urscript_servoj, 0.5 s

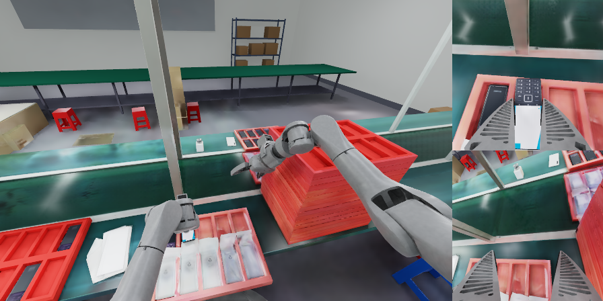R joints -32 -26 -25 -83 94 -71 -43, 506 -76 266, 43 37 -82, 20 -93 -31, 120. L joints 70 -3 6 -98 -37 61 46, 391 187 63, 48 13 -87, 26 -96 -1, 53. Base. Camera -111 25 806, 83 -2 -55, -1 -100 1
servoj([-0.5655, -0.4558, -0.4419, -1.4554, 1.6362, -1.2320, -0.7488]) # right
rq_move(0) # right
servoj([1.2220, -0.0455, 0.1068, -1.7027, -0.6388, 1.0603, 0.8108]) # left
rq_move(143) # left
set_base([0.000, 0.000, 0.0000])

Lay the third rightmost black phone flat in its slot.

servoj([1.1754, -0.1074, 0.1416, -1.6558, -0.6457, 1.0964, 0.8472]) # left
rq_move(230) # left
set_base([0.000, 0.000, -0.0001])
